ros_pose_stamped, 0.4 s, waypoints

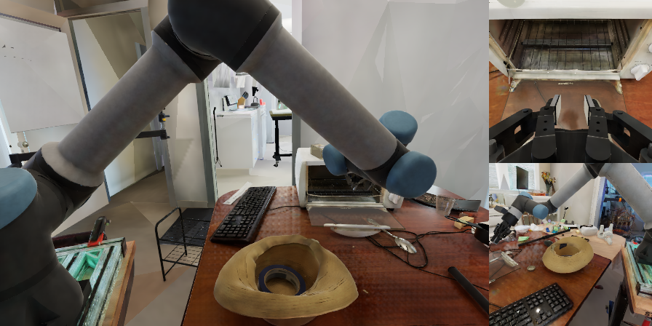R 790 229 158, 26 63 -74, 92 -39 0, 31. Camera 269 -379 455, 23 93 -28, 97 -25 -5
pose: {position: {x: 0.7897, y: 0.2294, z: 0.1584}, orientation: {x: -0.776, y: -0.515, z: -0.303, w: 0.202}}
gripper: {position: 0.0310}

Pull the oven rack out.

pose: {position: {x: 0.8052, y: 0.2533, z: 0.1480}, orientation: {x: -0.784, y: -0.520, z: -0.282, w: 0.189}}
gripper: {position: 0.0121}
